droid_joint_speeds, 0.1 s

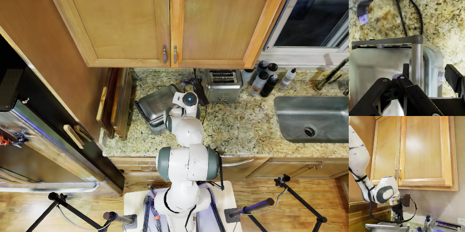R joints -1 -1 -11 -141 -2 168 -120, 571 -122 236, 44 -9 -90, -86 -33 -38, 51. Camera -130 57 1438, 46 -6 -88, -13 -99 0

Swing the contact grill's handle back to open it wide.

[-0.01, 0.00, 0.01, 0.01, 0.01, 0.00, -0.01, 0.40]
